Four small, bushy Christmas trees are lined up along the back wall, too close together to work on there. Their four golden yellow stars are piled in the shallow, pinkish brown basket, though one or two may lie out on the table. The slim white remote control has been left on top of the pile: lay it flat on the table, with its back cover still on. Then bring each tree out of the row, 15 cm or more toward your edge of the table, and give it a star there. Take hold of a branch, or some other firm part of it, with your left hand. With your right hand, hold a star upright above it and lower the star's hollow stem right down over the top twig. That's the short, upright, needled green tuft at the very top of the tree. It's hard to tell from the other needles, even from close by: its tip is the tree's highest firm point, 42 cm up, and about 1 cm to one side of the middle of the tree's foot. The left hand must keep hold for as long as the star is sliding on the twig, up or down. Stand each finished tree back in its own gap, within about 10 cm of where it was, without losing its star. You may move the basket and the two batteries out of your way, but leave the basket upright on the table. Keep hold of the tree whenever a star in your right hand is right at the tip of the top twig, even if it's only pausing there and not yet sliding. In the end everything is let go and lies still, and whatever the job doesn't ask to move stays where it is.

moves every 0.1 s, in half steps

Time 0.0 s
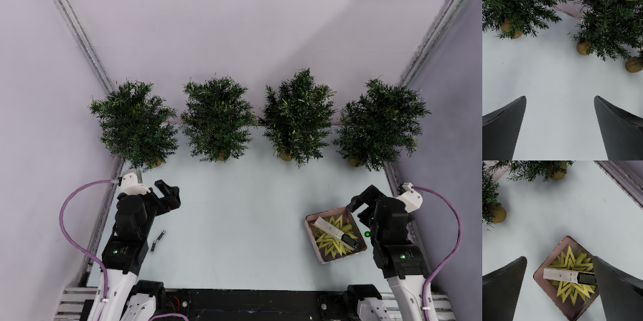C557 R594693330535550579579530446088 L437688343501534594592463512089

R498500502498496498462 L497490508502500502460
R494502501496492498462 L494482513502502504460
R485504504491484495474 L484458530505504509460
R479508506487476490500 L475430545509506511485
R479506508487476490500 L479414544513508512490
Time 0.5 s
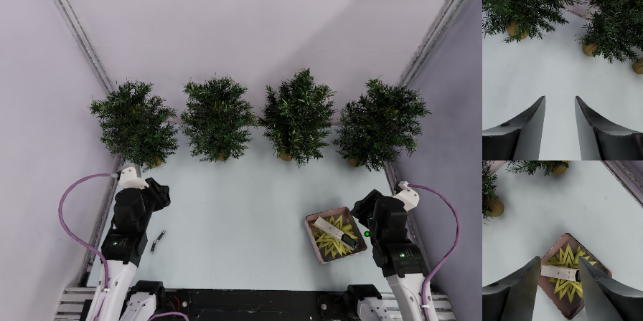C557 R593695330532553578582526449051 L434687347499537593593467515037

R479502508485474490500 L483402546517512512500
R475496509487470488500 L485406547517516514500
R471492511487466488500 L478396552519516514500
R475486509491472491500 L485414541517514512500
R475486509491470491500 L487416541517516512500
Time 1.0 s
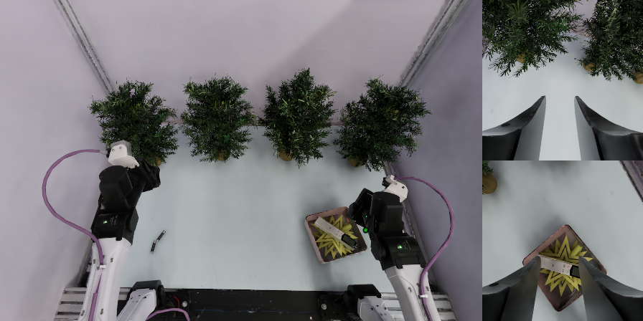C557 R590698331524560576590516459051 L429676357500533594596472510037

R473488509491468491500 L485414541517518514500
R471492511489464489500 L476398552520518514500
R475490509491470491500 L483414540519516512500
R475490509491470491500 L486418539517518512500
R475490507491468491500 L483414540519518514500
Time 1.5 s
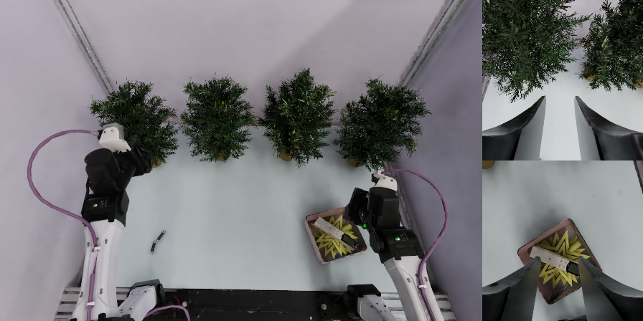C557 R587700331516567573596508471051 L424666365504529596597477503037

R473494507489466491500 L474398551520518514500
R475490507493470493500 L482416538519516512500
R475492507493470491500 L482420536519518514500
R475492505493468491500 L482422538519518514500
R473494507489464491500 L470408549522518517500
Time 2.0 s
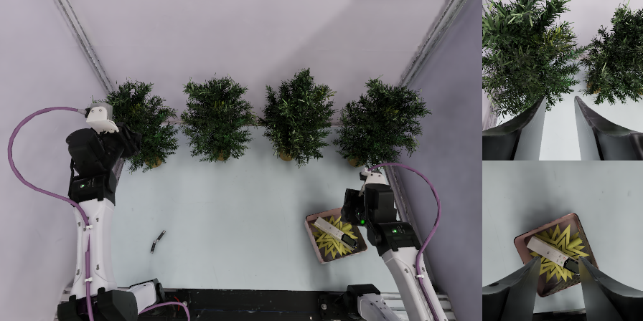C557 R584703331509573568599501486051 L418655375509522597598483495037

R477492507493470493500 L480422538519516512500
R477494505491468493500 L477428540519518514500
R477496503491466493500 L475428543520520514500
R475498505489464493500 L466420554522520517500
R479494506493470495500 L475436539519516514500
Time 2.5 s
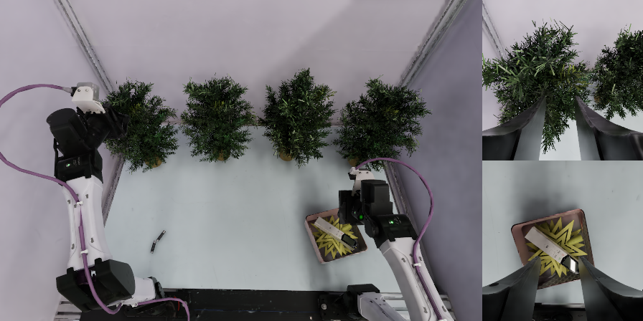C557 R582706331501579562600496502051 L410646385514517598599489488037

R477498503491466493500 L477442544520518514500
R478502501487460492500 L474442547520520514500
R477500503489462493500 L475440545522518515500
R478508501485458492500 L477448540520514514500
R476510497483452492500 L489460527517514512500
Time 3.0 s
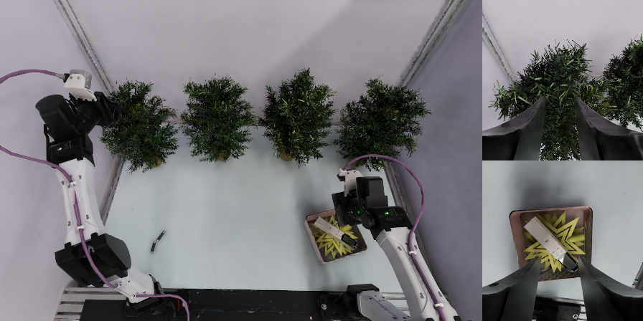C557 R580710331495585553598493521051 L404645394520514597598493481037

R476516495479446492500 L496452514517512510500
R476518495477442491500 L499450506517510510500
R479520492477440491500 L500456498515506508500
R479520490477440493500 L502456496515506508500
R483520488477442493500 L502458496513504508500
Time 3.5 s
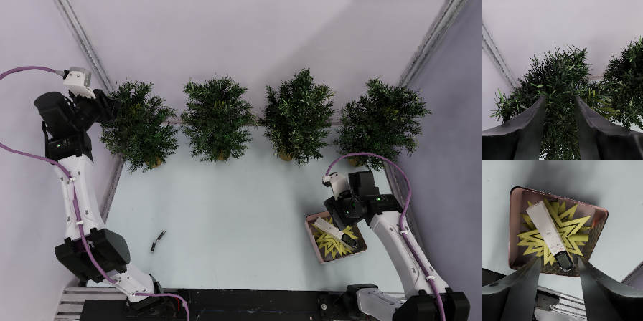C557 R579717329488593534587493550051 L404643396522512597597495478037

R485516488478448496500 L502458496513504508500
R487510490482454498500 L500462498511504507500
R487500494490466501500 L500474498509502505500
R486498496492470501500 L498490500
R488500497490472501500 L500504502
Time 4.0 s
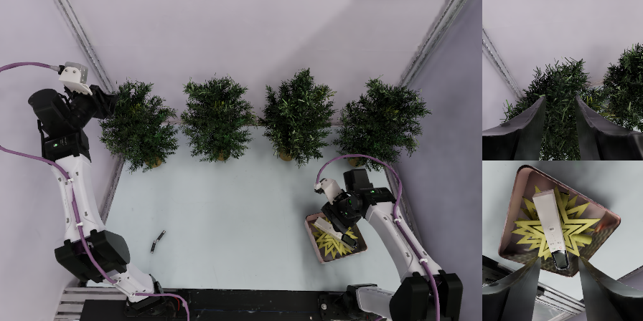C557 R579720327485596522574496567051 L404637396524506597597500476037

R489504495488470501500 L500508500
R488502497490474501500 L500510500
R489498495492478503500 L500510500
R488496497494480503500 L500510500
R486494498496484504500 L500510500
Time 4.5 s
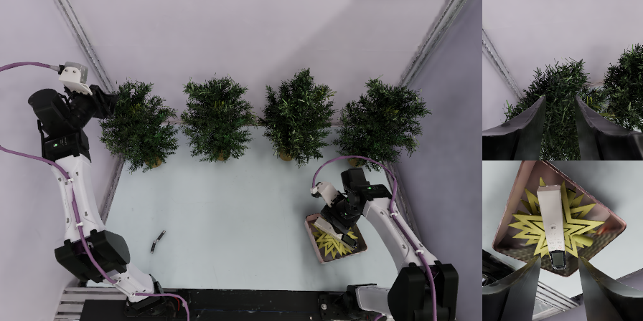C557 R579723326485598515567499574051 L404637396524506597597500476037

R486492500496488504500 L500510500
R486490500497492506500 L500510500
R486490500497492506500 L500508500
R486490500497494506500 L500504500
R486490500497494506500
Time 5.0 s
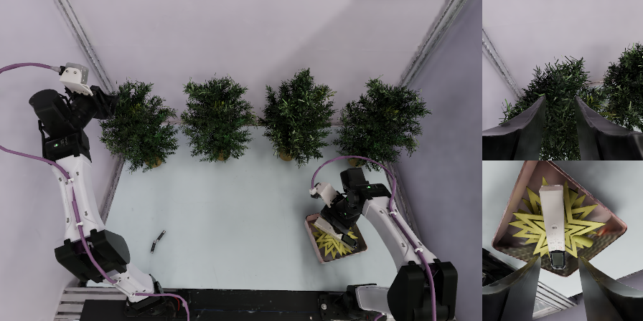C557 R579722326485598514565500576051 L404638396524507597597499476037

R488490501498496504500
R490494499
R496498498
hold
hold
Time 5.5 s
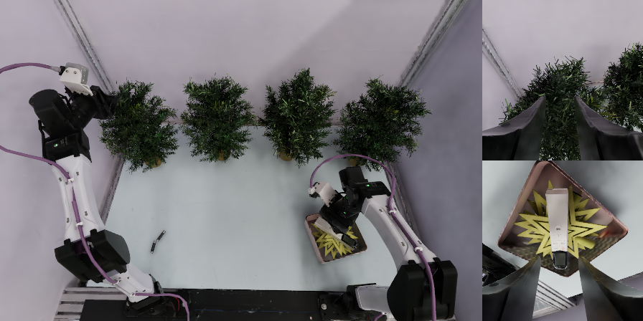C557 R577721326483598512563501577051 L404638396524507597597499476037

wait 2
R502508500
R502514498
R507534493498498498500
R509556489496498498500
R512570485493498495500
R512568487493498493500
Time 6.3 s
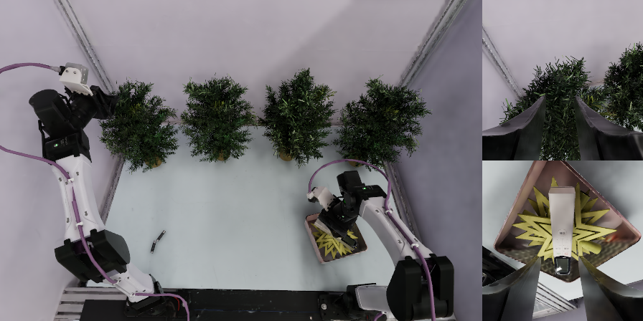C557 R578728324483598508562504578051 L403638396523507597597500477037

R513558495497500492500
R512542499501500492500
R514536500501500490500
R514532500499500490500
R515534496497500488500
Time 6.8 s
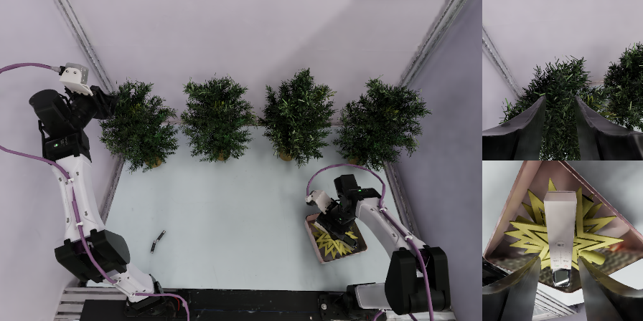C557 R578733324484599507562505578051 L403638396523507597597499477037

R513534491497500488500
R513530491497500490500
R513528491499500490500
R515528494499502490500
R513526491499502492500
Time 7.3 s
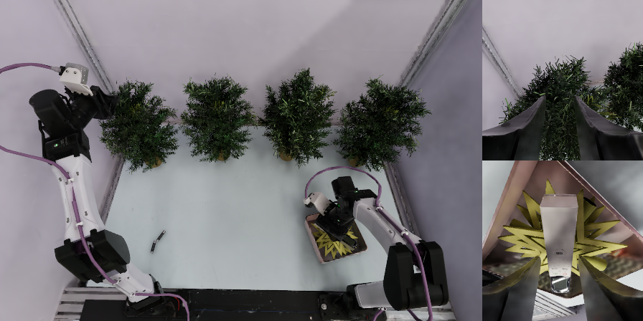C557 R579737324486599505561504579051 L403639396523507597597499477037

R513522491499502492500
R511516493499502492500
R511514491499502492500
R511514491499502492500
R511514491499502494500
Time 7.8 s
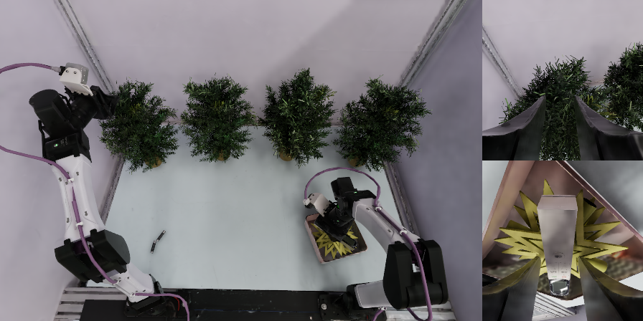C557 R579738324488599505561503579051 L403639396523507597597499477037

R509512491499502494465
R507506495498502496465
R505506494498502498475
R503504494498500500489
R503504494498500500489
R503504494498500500489
R503504494
R503504494
R503504494
R503504494
R503504494
R503504494
R503504494
R503504494
R503504494
R503504494
R503504494
R503504494
R503504494
R503492494 L503502506
R503480494 L506504515
R503452494 L512512532
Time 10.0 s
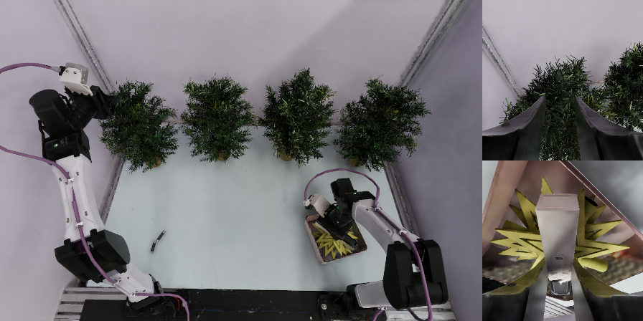C557 R580738323489599505561502579029 L403639396523507597597499477037

R504422498 L517520548
R504418500 L516520550
R523408511506508499490 L514522558
R546412505504512496490 L508514557
R544430501502512496490 L505496545508498503500
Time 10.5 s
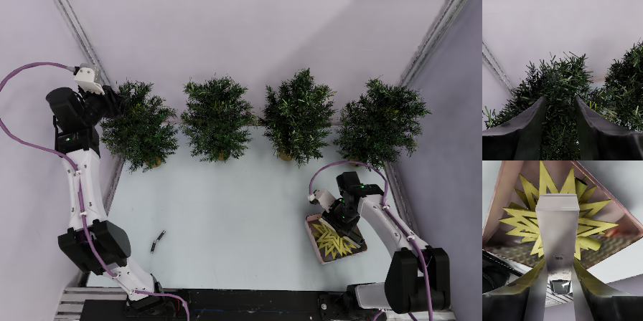C557 R583728324491599504565503576029 L407646403523512597597497477037

R562446501503514494490 L504486537510500503500
R570464500503514494490 L503478529512500503500
R588470502503518494490 L503478527512500503500
R572470508507514495490 L503480525510500503500
R569478512507512495490 L503482523510500501500
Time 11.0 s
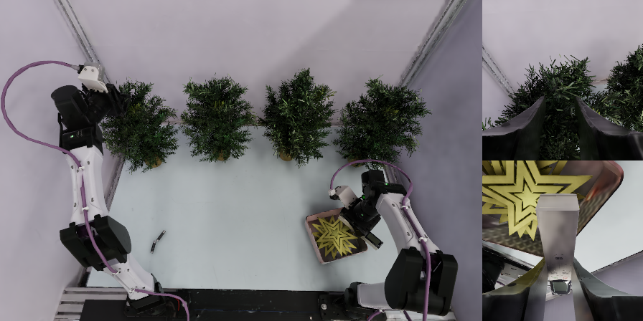C557 R597726322495600504575501566029 L407647406523511597597498477037

R571490510505512494490 L502480520510500501500
R587498512505516494490 L502480518510500501500
R577496515507514495490 L502482518508500501500
R571508516507512493490 L504484517508500501500
R568518518505510493490 L504486515506500501500
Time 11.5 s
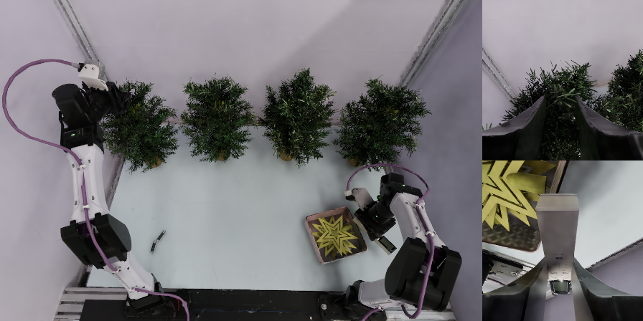C557 R609729320497600502582502557029 L407646408523509597597499477037

R575534515503514492490 L503490508
R572552508499514492490 L500490504
R558556507499510492490 L498494500
R539548509501506494490
R527540513505502494490 L498502500500500500464
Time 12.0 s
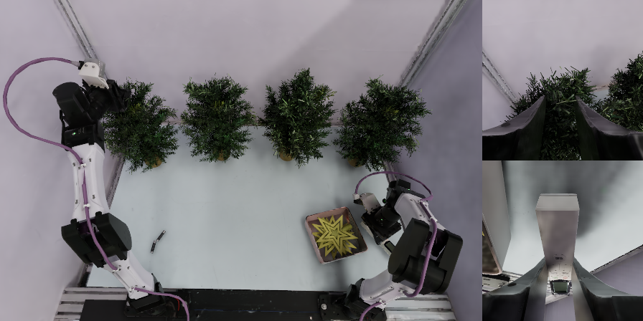C557 R618741319499600498587502549029 L407644409523507597597499477030

R520532516507500495490 L500502500500500500464
R517524514506500497490 L498502500500500500478
R515518514506500497490 L500504500498500500491
R513512514506500499490 L500502500498500500491
R511512509 L500498500498500500491
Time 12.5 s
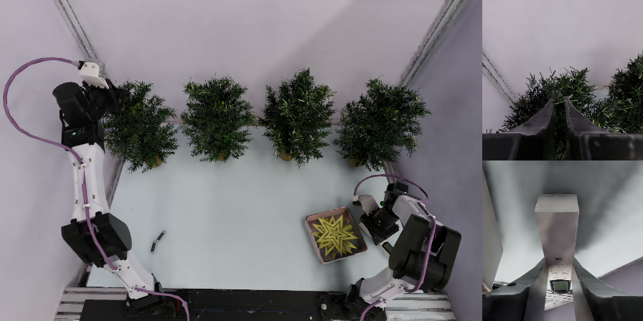C557 R619745320500600499587500549029 L407644409523507597597499477010

R511508507 L500496500
R511508507 L498490498
R509508505 L500484498
R509506505 L500480496
R509506505 L501476494
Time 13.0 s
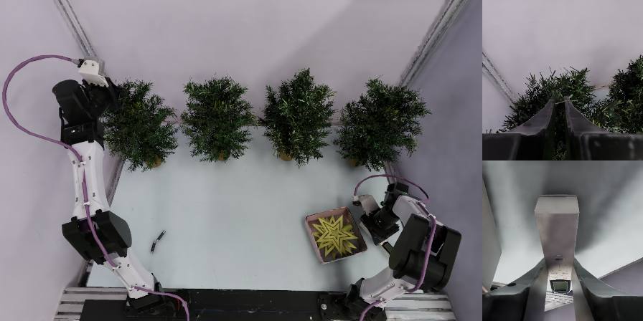C557 R619745320500600500587500549029 L407644410523508597597498477010

R507506505 L503472490
R507504505 L503472490
R507504505 L503474490
R507504505 L503474490506502503491
R506502503 L503474490506502503491
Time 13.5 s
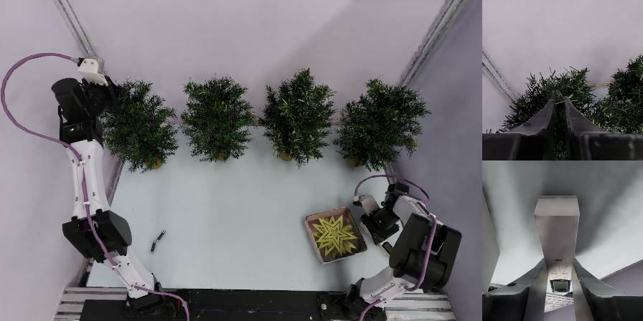C557 R620746320499600500587500549029 L407644410523510597597497477010

R506500503 L503472490506502503491
R504500502 L503474490506500503491
R504498500 L503474492508502503491
L501474494508500503491
L503474494508500503491
L503474494508502503491
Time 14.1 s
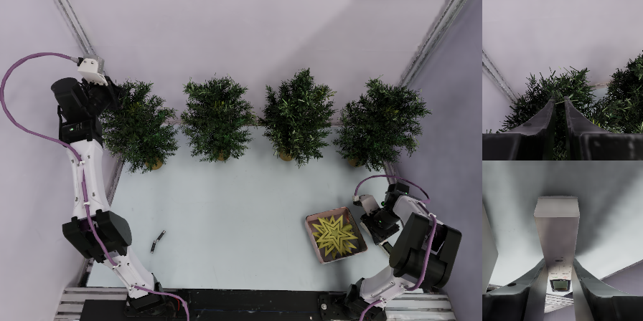C557 R620746321500600501587500549029 L407644409523511597597497477010

L501476494508500503491
L501480494508500503491
L502484496506502503491
L502484496506502503491
L503486494
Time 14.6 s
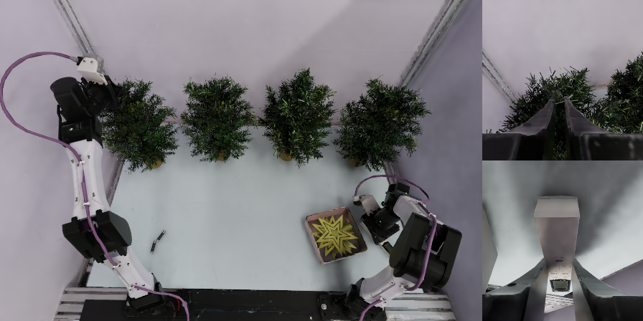C557 R620746321500600501587500549029 L407643409523510597597498477010

L502486496
L502488496
L502490496
L501494494
L501494494
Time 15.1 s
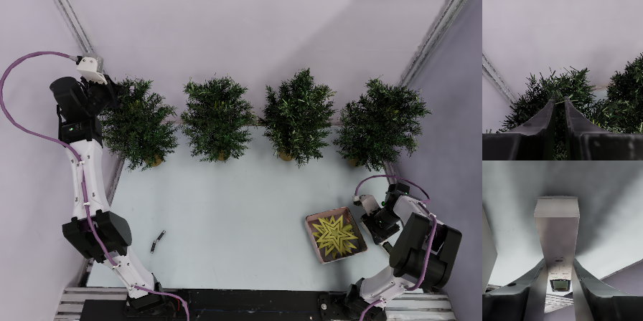C557 R620746321500600501587500549029 L407642409524508597597499476010

L500496496
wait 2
L498506502
L498506502
L500506502
L500506502
L500506502
L498506502
